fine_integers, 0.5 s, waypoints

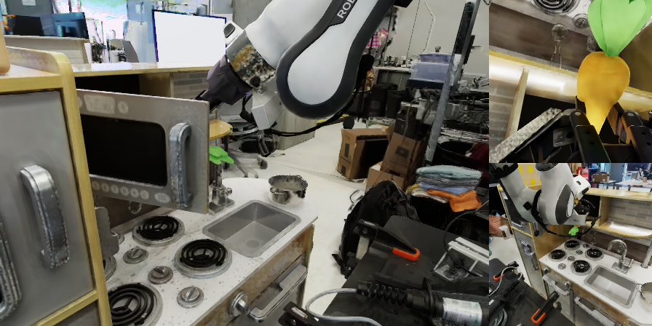R 690 34 321, 69 25 -68, -39 92 -6, 28. Camera 222 402 476, 59 -72 -36, -76 -65 4
69011,3418,32115,-4989,22732,1294,2796

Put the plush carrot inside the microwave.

78921,9454,31332,-8066,20058,307,21
